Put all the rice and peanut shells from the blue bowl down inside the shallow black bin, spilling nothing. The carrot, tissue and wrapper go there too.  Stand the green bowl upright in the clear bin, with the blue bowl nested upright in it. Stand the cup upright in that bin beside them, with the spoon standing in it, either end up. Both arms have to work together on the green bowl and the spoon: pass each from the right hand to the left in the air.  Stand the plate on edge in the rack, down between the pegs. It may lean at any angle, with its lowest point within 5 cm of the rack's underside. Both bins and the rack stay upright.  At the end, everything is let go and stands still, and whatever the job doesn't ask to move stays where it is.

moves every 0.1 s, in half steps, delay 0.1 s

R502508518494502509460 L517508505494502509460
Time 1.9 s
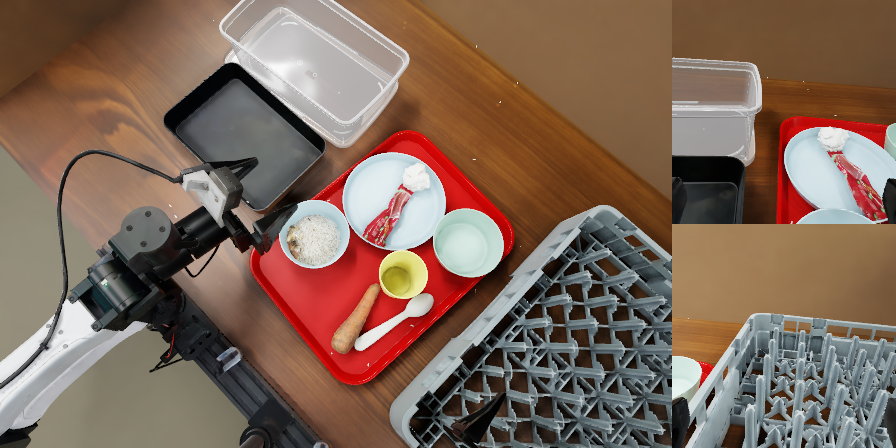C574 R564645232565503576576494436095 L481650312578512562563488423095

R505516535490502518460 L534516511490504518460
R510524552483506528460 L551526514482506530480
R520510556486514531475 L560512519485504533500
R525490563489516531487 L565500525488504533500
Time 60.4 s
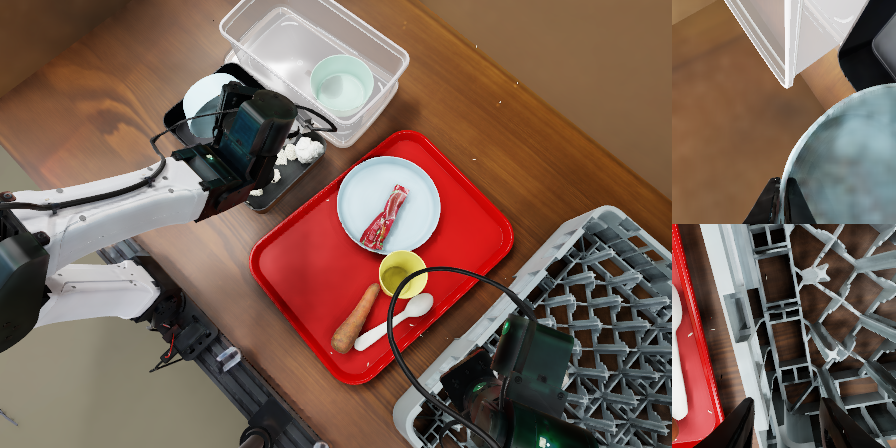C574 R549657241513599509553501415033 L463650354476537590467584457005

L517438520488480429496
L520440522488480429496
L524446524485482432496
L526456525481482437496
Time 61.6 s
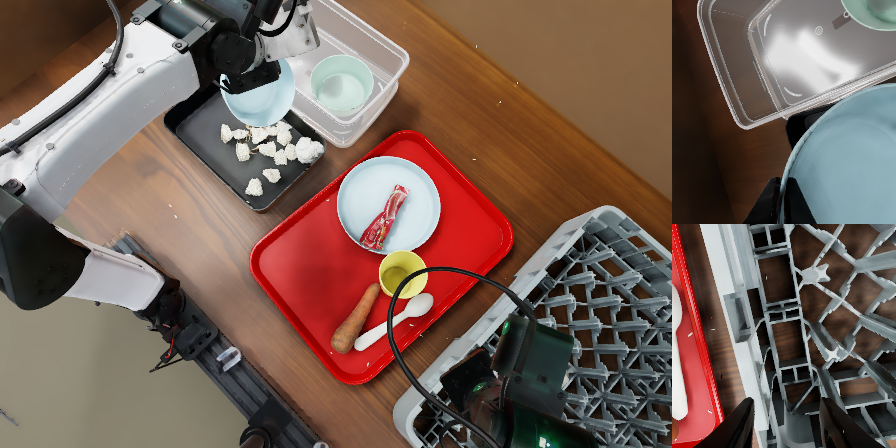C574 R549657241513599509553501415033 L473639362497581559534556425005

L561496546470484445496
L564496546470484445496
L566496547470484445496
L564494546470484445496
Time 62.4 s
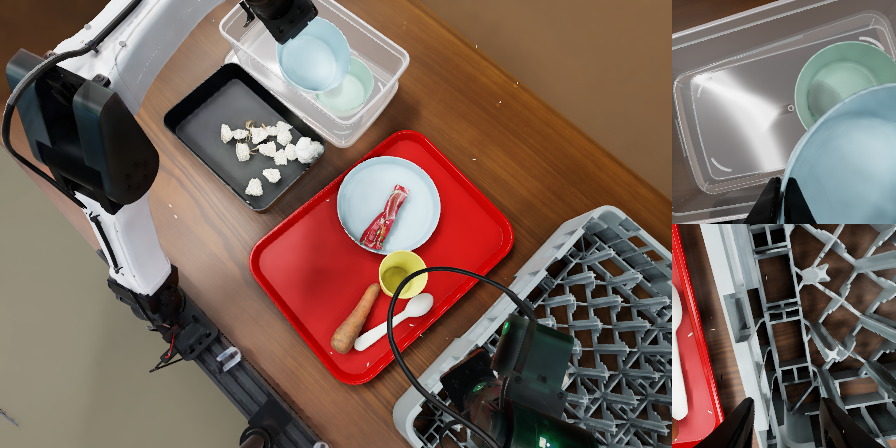C574 R549657241513599509553501415033 L488643376525591534559514420005

L553534538471486452496
L546544531474488458496
L533550521481490468496
L521562513483492475496
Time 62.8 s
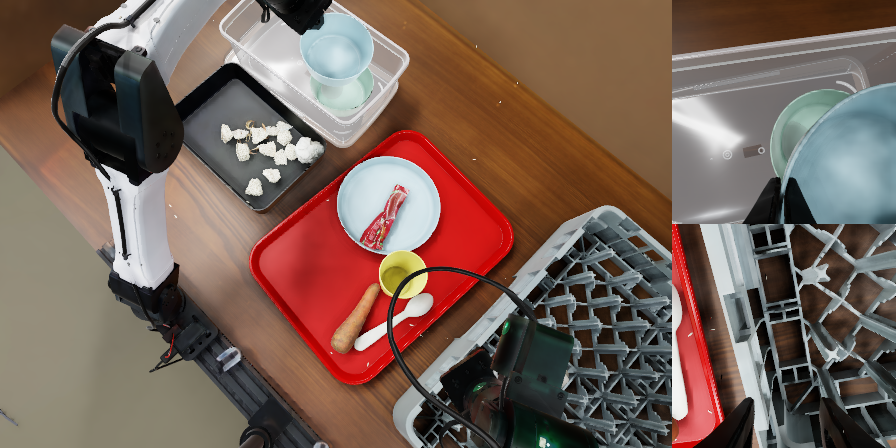C574 R549657241513599509553501415033 L497652383542588524564490424005

L507574501486494483496
L500580497486496489496
L496562496489496492496
L494550500490496490496
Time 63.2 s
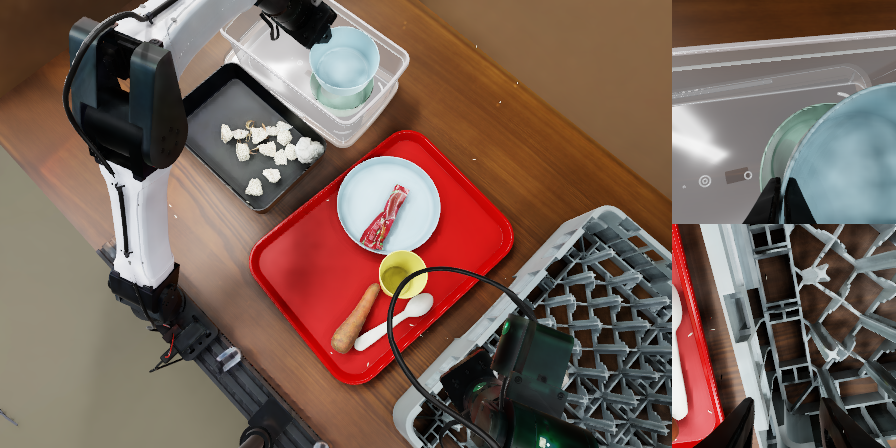C574 R549657241514599509553501415033 L500663384546586522564484425005

L496540501491496492496
L496538501491498492496
L494538500491498492496
L494534500491498492496
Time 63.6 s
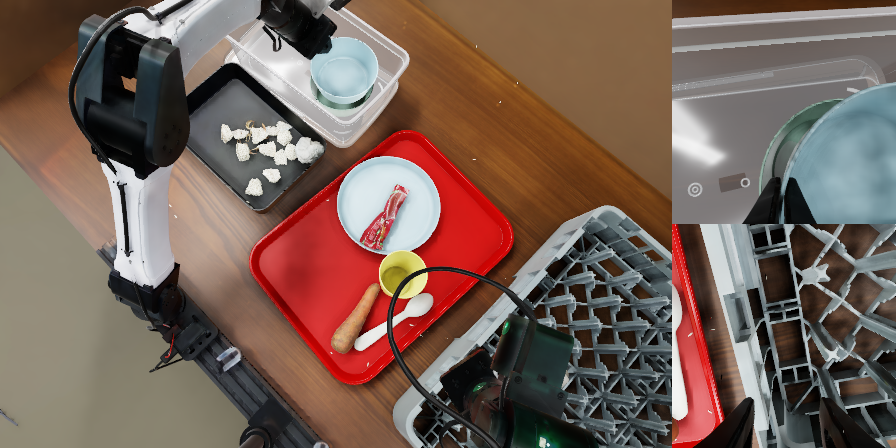C574 R549657241514599509553501415033 L500669384547586521564484425005

L493526501493496493496
L494522503493496493496
L493522501493496493496
L493526501493498493496
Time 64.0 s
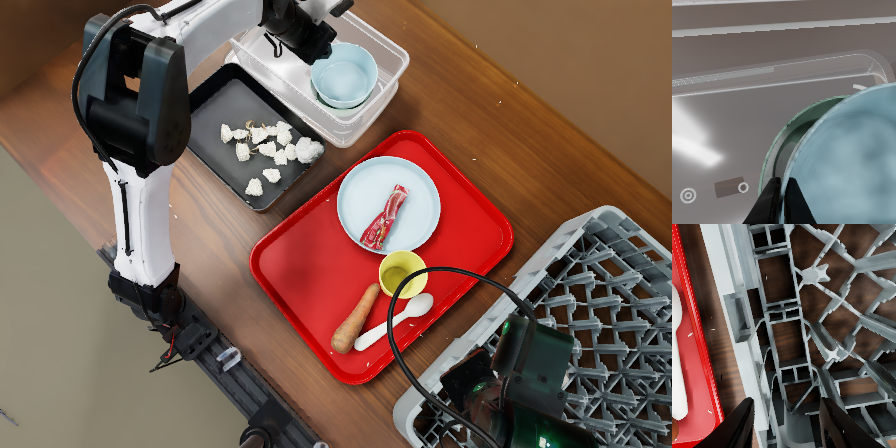C574 R549657241514599509553501415033 L500672384547586521564483425005

L493526501493498493496
L493520501493498493496
L493514501493498493496
L496510501493498493496
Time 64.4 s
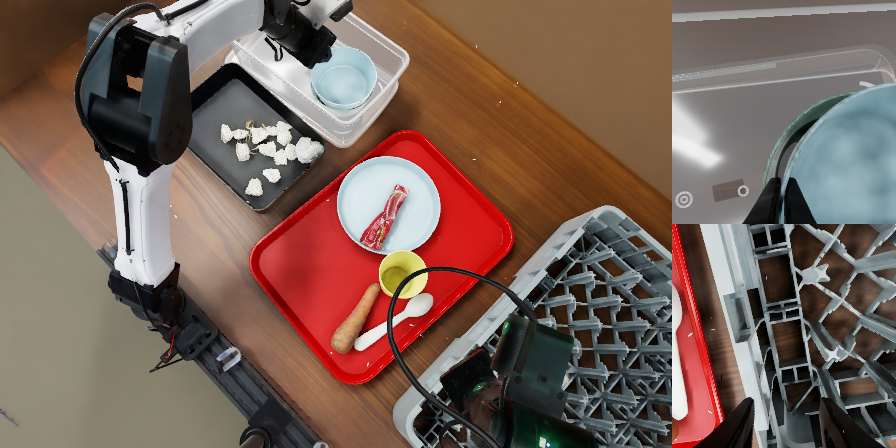C574 R549657241514599509553501415033 L500674384547586521564483425005

L496510501493498493496
L496508501493498493496
L494508503493498493496
L496504501494498494496
L499500501497498494496
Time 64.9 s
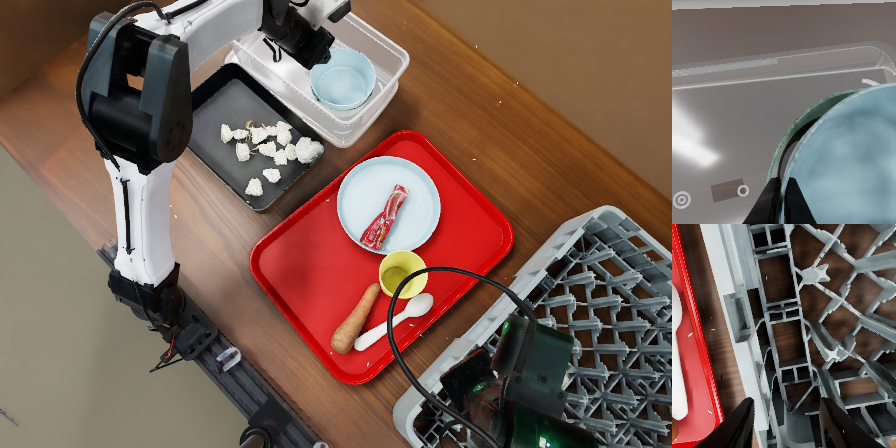C574 R549657241514599509553501415033 L499676384548586519564481426005

L501496501
hold
hold
hold
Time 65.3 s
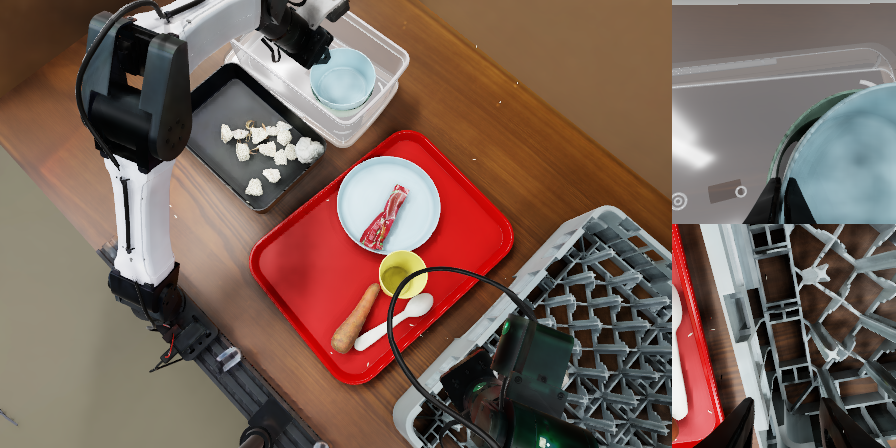C574 R549657241514599509553501415033 L499676384549585519564479427005

hold
L500498500501500501540
L500496500501500501540
L500478500501500501540
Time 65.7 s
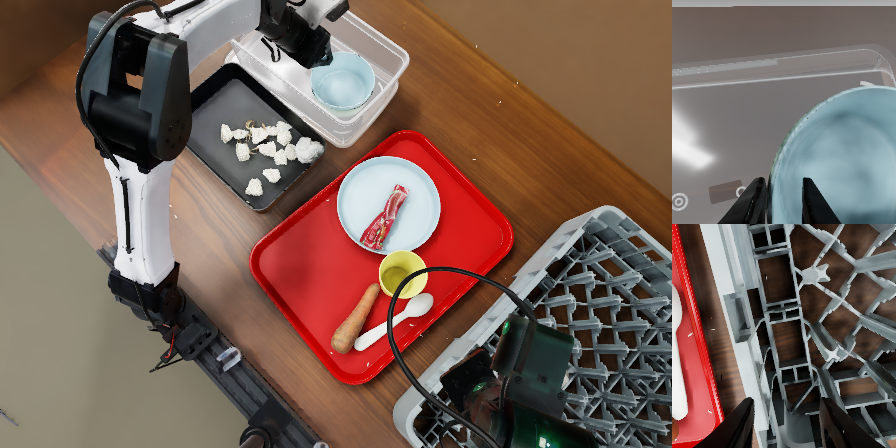C574 R549657241514599509553501415033 L499675384550585519564479427031

L499460499501500501540
L501432499501500501540
L506400508507500499523
L514386500514502497508
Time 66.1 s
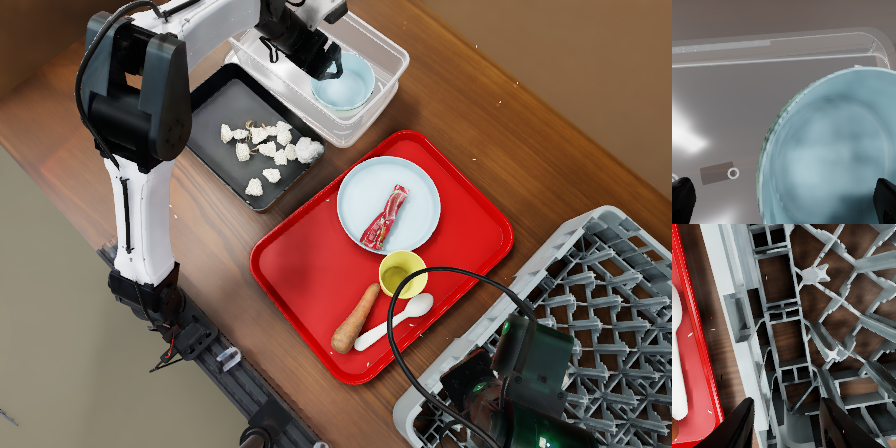C574 R549657241514599509553501415033 L498674382548587514565476428089

L518384484514502497500
L525396460516504498500
L533404449518506498500
L539430426516508501500
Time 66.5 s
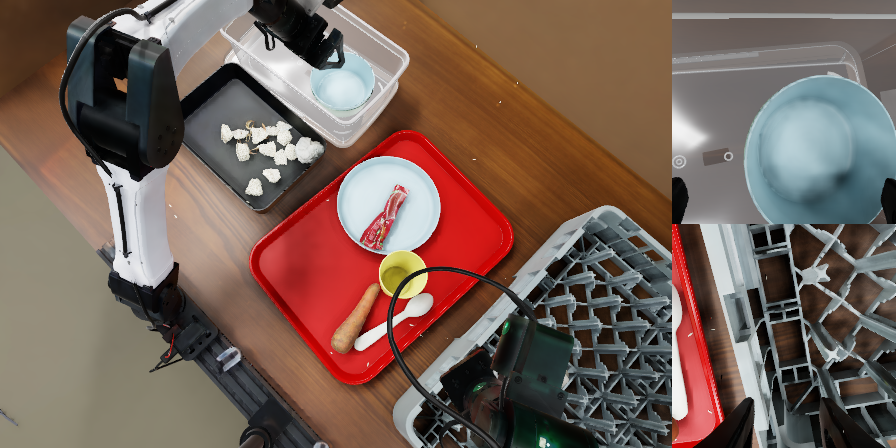C574 R549657241514599509553501415033 L499663379548586515565476428094

L536458418513506504500
L529478416510504507500
L525482418510504507500
L523478422511504508500
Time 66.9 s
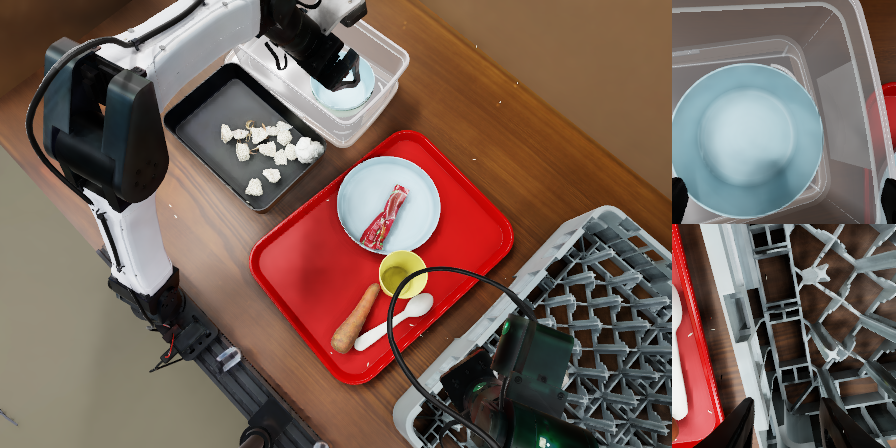C574 R549657241514599509553501415033 L505659366549586516561479424094

L523476422513504507500
L523476422513502507500
L522478421511502506500
L522480423511502506500
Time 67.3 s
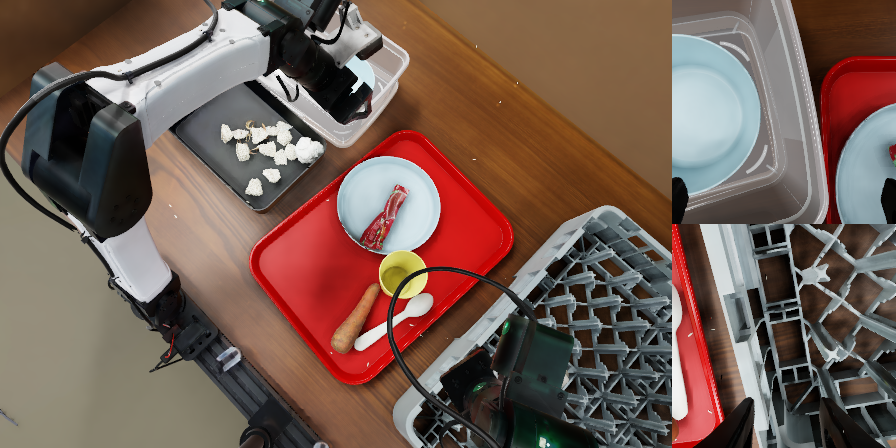C574 R549657241514599509553501415033 L510659352548586515559481421094

L522482423511502506500
L522482423514502506500
L520482425514502506500
L519480426513500504500
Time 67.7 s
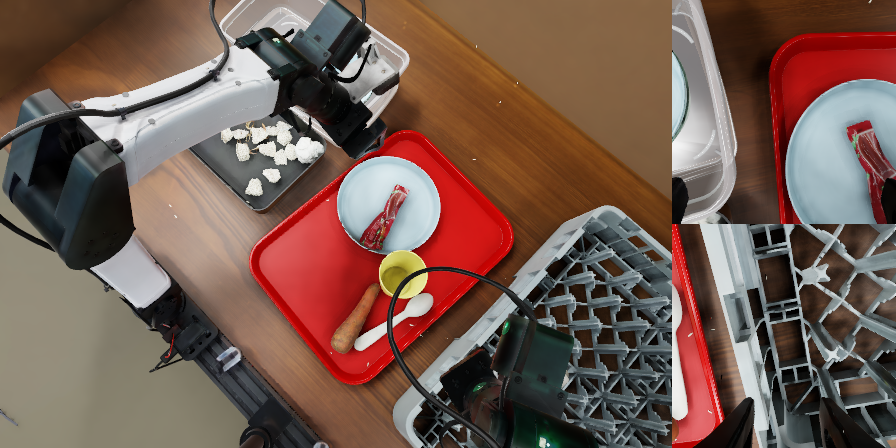C574 R549657241514599509553501415033 L514659338547587515556484419094

L521482428513500504500
L519484426513500504500
L519484426513500504500
L518482428513500504500
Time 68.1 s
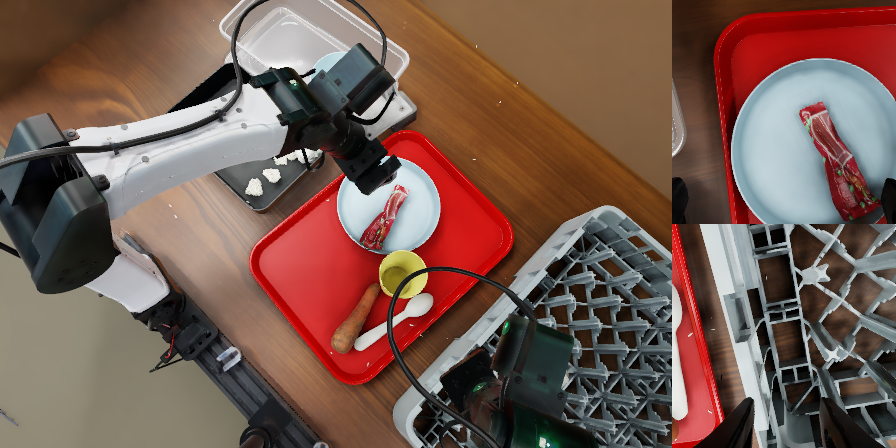C574 R549657241514599509553501415033 L519659325546588514553486416094

L518482431514498503500
L518482431514498503500
L518484431514498503500
L519484432513498501500
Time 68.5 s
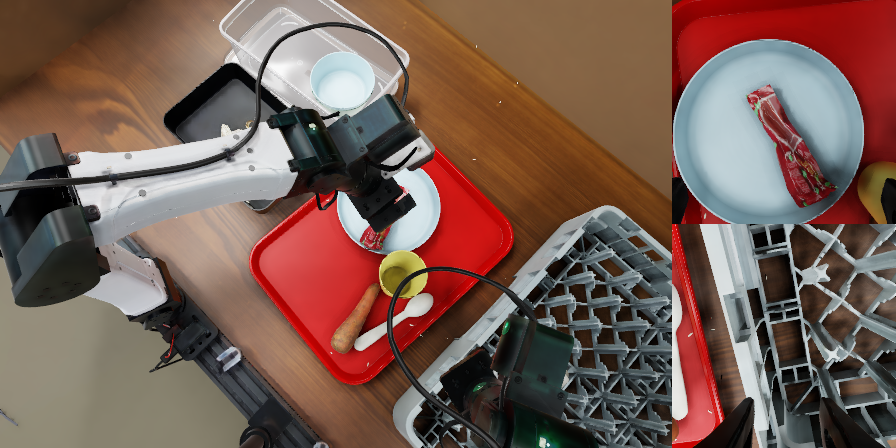C574 R549657241514599509553501415033 L523659311544589515550489414094

L516484432513498501500
L516484432513498501500
L515484431514498503500
L515488433514498503500
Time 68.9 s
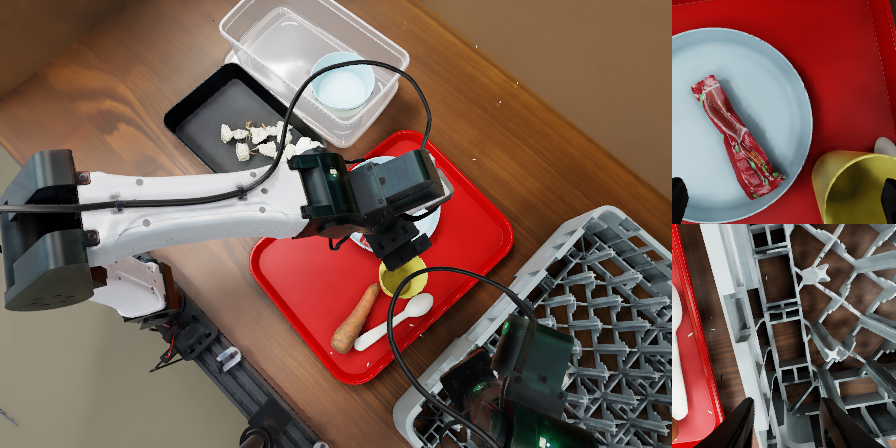C574 R549657241514599509553501415033 L528660298543589515547492412094

L516488443513498501500
L517488463513496501500
L515496476513496501500
L518500481513498498500
